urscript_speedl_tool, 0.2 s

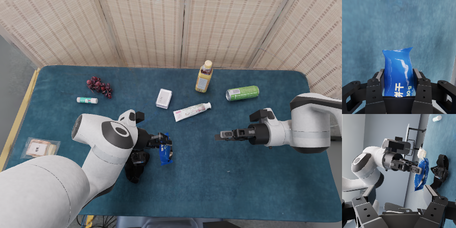R 171 666 192, -100 -1 -5, -1 99 16, 70. L -30 739 181, 68 73 3, 72 -68 8, 40. Camera 880, 0 92 38, 100 0 0

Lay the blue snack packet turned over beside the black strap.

speedl(in_tool([-0.001, -0.001, 0.002, 0.00, 0.00, 0.00]), a=5) # right
rq_move(44) # right
speedl(in_tool([-0.004, -0.039, 0.044, 0.71, 0.04, 0.00]), a=5) # left
rq_move(134) # left
